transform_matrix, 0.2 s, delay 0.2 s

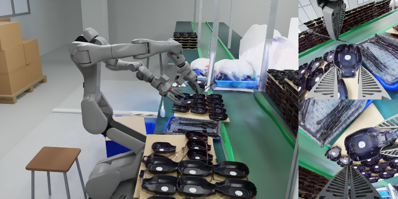R 659 155 188, 48 28 -83, -63 77 -11, 3. L 551 176 119, 84 -25 -49, -42 -86 -29, 63. Camera 530 -1767 829, -10 93 -34, 99 10 0
right matrix: -0.603 -0.634 0.485 0.659 -0.578 0.765 0.282 0.155 -0.550 -0.111 -0.828 0.188; gripper: 0.003
left matrix: 0.349 -0.425 0.835 0.551 -0.446 -0.859 -0.250 0.176 0.824 -0.285 -0.489 0.119; gripper: 0.063

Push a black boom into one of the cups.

right matrix: -0.490 -0.716 0.498 0.656 -0.647 0.681 0.344 0.196 -0.585 -0.154 -0.796 0.191; gripper: 0.000
left matrix: 0.225 -0.519 0.825 0.538 -0.555 -0.764 -0.329 0.181 0.801 -0.384 -0.460 0.108; gripper: 0.023
